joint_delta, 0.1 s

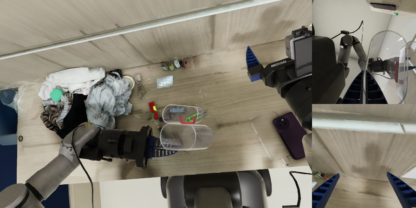R joints -6 -19 -2 -141 162 -80 97, 444 -211 265, 83 14 -54, 17 -99 1, 102. L joints -30 62 -69 -84 -8 -73 -143, 206 74 204, -18 -98 6, 95 -19 -24, 4. Camera 270 -37 863, 11 22 -97, -11 -97 -23

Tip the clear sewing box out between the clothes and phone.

L477482488564516414448496
